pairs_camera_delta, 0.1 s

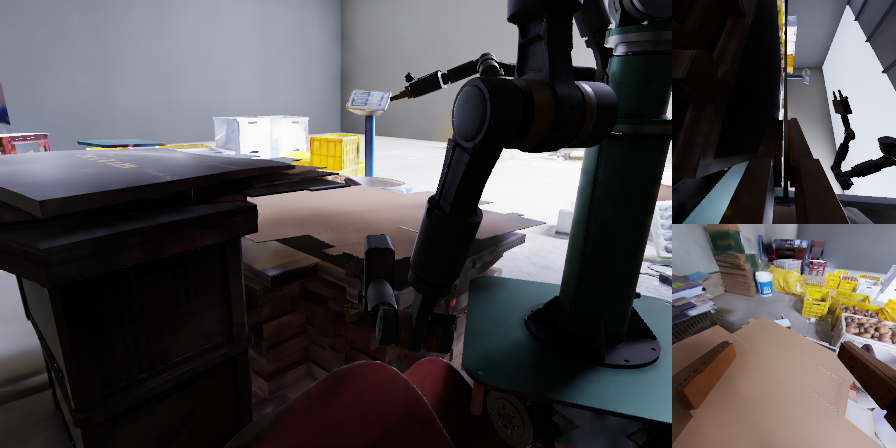R 192 -400 1309, -88 24 42, 34 -31 89, 72. L 77 73 832, 3 -24 97, 0 -97 -24, 2. Camera 735, 0 -96 -29

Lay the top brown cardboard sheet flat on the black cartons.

R: position x=+0 y=+0 z=+0 rotation rx=+0.0 ry=+0.0 rz=+0.0 | L: position x=+0 y=-14 z=-1 rotation rx=+2.2 ry=+0.1 rz=+0.0 grip=-2
